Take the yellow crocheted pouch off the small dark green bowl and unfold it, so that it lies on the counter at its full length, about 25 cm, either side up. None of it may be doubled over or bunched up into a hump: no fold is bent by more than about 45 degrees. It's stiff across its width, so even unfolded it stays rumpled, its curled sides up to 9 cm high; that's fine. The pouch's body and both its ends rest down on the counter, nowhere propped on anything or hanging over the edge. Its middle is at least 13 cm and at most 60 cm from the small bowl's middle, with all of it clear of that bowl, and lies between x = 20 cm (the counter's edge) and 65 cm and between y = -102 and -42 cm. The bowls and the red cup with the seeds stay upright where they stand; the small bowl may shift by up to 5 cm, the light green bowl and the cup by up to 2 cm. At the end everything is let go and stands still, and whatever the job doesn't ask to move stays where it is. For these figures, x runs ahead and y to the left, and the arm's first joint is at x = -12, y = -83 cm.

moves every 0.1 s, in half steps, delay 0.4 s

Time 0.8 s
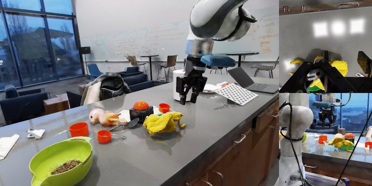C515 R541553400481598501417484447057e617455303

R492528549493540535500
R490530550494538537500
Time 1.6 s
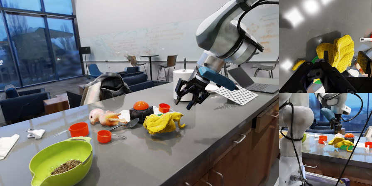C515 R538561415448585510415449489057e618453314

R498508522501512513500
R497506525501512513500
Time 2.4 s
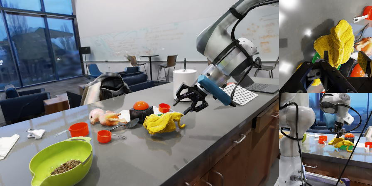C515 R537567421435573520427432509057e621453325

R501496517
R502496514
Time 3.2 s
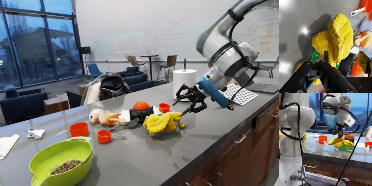C515 R537568425432569524432428514057e622454330

hold
hold
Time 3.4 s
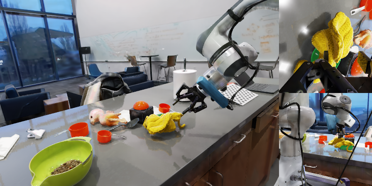C515 R537568426432569524432428514057e622453331

R480518504500498500500
R464534508500496500500
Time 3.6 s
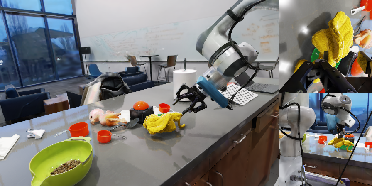C515 R537568426432569524432428514057e621453331

R455544512
R467538514500496496500
R472534516502496495500
R476528514501496497500
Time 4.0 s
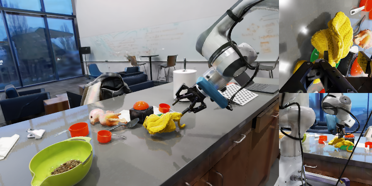C515 R536568426431568524433427514057e621453332

R477524512
R478522509500494500500
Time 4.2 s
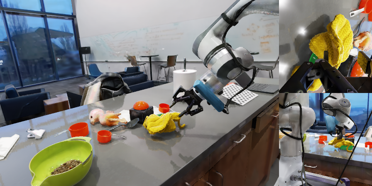C515 R532571426430568523433427513057e618453337

R480518508
R480516508
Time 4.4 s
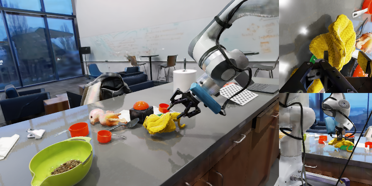C515 R530574427432569523431428512057e614452340

R481514506
R481514506
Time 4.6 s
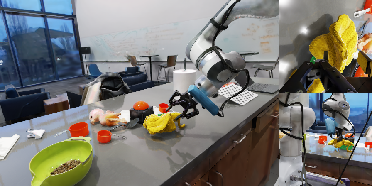C515 R529576427432570523431429512057e610452341

R483514505
R486510504
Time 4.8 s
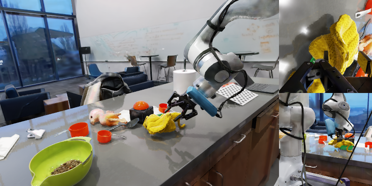C515 R528577428432570523430429511057e606451342

R490506502
R494502500
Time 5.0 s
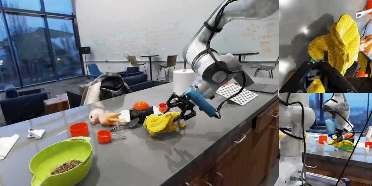C515 R527578428432570523430429510057e603451343

R495500498498496505500
R497500497
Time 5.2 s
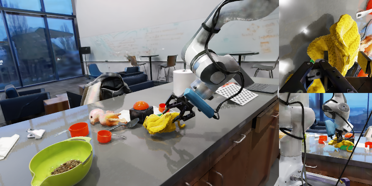C515 R526579429432570523430429510057e601451343

hold
hold
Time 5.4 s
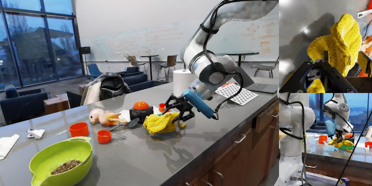C515 R525579429433570523430430510057e599451344

hold
R502500499500500500460
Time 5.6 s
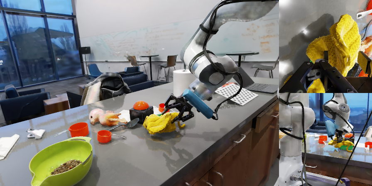C515 R525579429432570522430429510057e598451344

R502500499500500500460
R502500499500500500460
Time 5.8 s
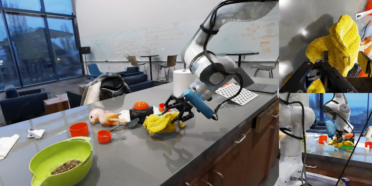C515 R525579429431569521431428510057e598451344

R502500499500500500460
R502500499500500500468
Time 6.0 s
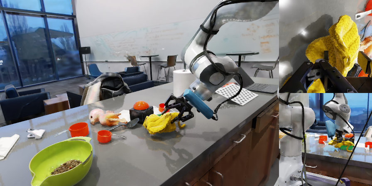C515 R525579429431569521431428510055e598451344

R502500499500500500478
R502500499500500500482
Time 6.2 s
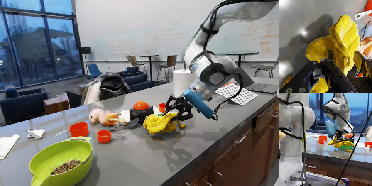C515 R525579429431569521431428510038e598451344

R502500499500500500483
R502500499500500500483
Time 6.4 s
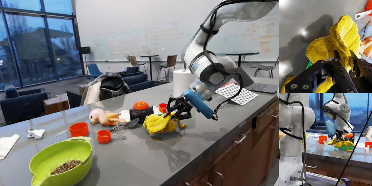C515 R525579429431569521431428510021e598451344

hold
hold
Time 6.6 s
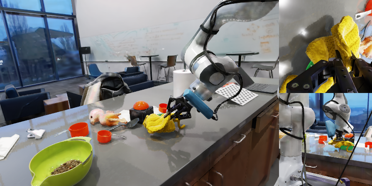C515 R525579429431569521431428510019e598451344

hold
hold
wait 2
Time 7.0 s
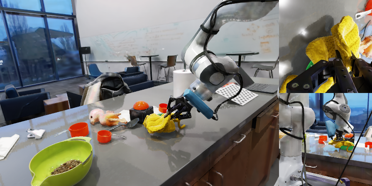C515 R525579429431569521431428510018e598451344

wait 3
R500480494489500494490
R500470496486500493490
R498450496478502490490
R499446498479506491490
R499430498474508489490
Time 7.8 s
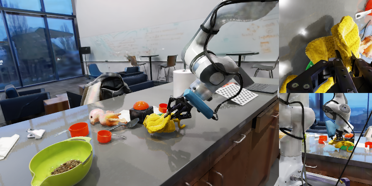C515 R525579429431569521431428509018e598451344

R499442498479510491490
R498428494472510490490
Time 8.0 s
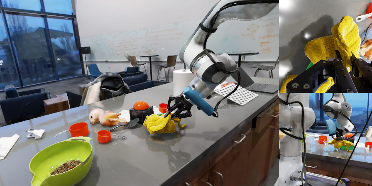C515 R525579428432571517429430510018e599451343

R494416492464508487490
R493400494458506483490
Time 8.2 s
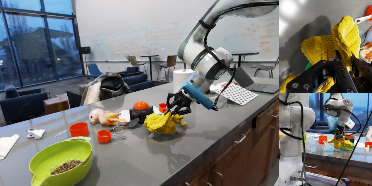C515 R525575428436576512426434513018e603451341

R492388497457504479490
R490386498455504475490
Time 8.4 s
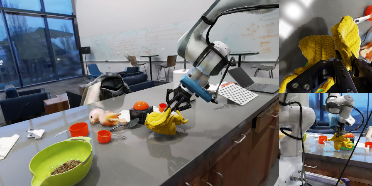C515 R525571428439578508423438517018e605450339

R488388496454502474490
R484392498455502471490
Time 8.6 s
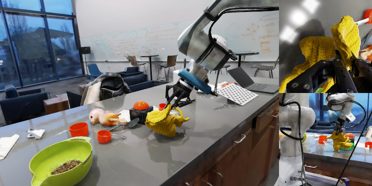C515 R525566426442581501421443522018e607450336

R475398497457498470490
R464404498458496468490
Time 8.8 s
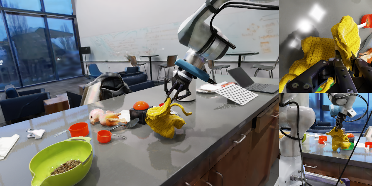C515 R525558425446583492418449527018e607450334

R442408492462488466490
R422410485466482464490
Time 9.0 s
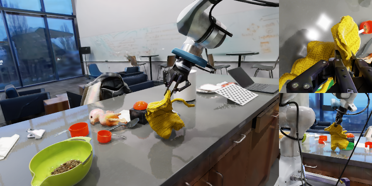C515 R525549423450584481416457532018e606450334

R428438493478486472490
R441466505488492481490
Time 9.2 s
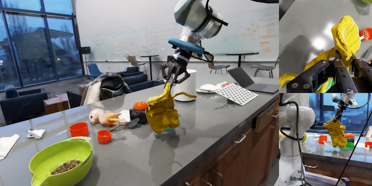C515 R525541421455584471413465534018e603450336

R459484511494500490490
R472488510496504495490
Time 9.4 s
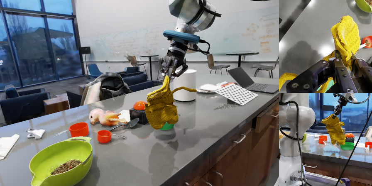C515 R524536419459584463411472535018e600450338

R476484506497504497490
R477480503496506500490
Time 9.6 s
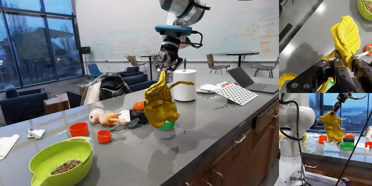C515 R519530417469584455406482530018e591450342

R479484502
R484492502
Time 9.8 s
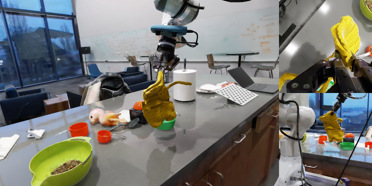C515 R518530418473584454405485529018e588451344

R490500502
R494502500
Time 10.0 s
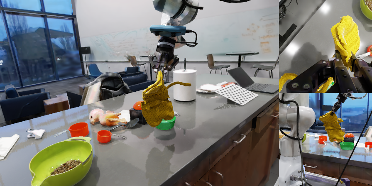C515 R517530418473584453405486529018e587451344

hold
hold
